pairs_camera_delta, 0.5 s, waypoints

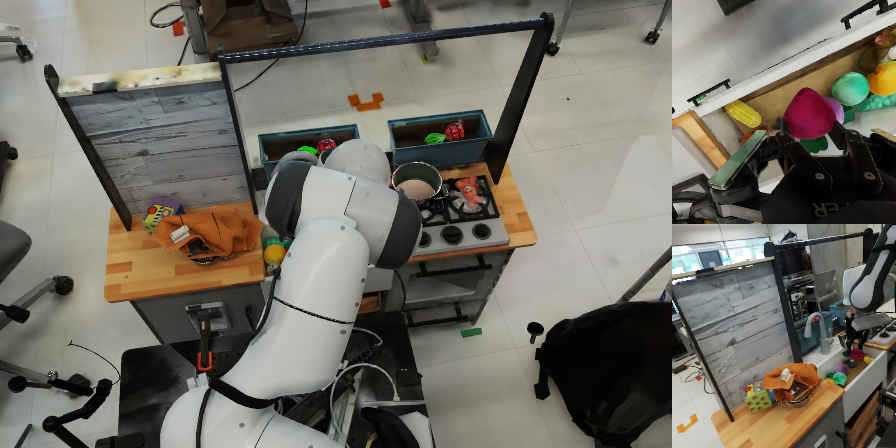R -5 37 1442, -2 51 86, -96 -25 12, 53. Camera 1271, 0 -54 -84

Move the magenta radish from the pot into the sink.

position x=+5 y=+34 z=+44 rotation rx=+0.6 ry=+1.8 rz=+1.3 grip=-40
